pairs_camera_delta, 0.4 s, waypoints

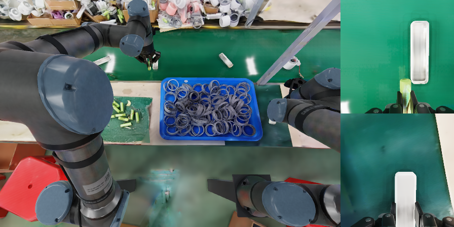R 511 1 788, 1 36 93, 95 28 -12, 27. L -111 -260 858, 1 37 93, 100 0 -1, 14. Camera 755, -1 -36 -93

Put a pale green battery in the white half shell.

R: grip=-27 | L: position x=+5 y=-10 z=+6 rotation rx=+0.1 ry=-0.2 rz=-0.6 grip=-13
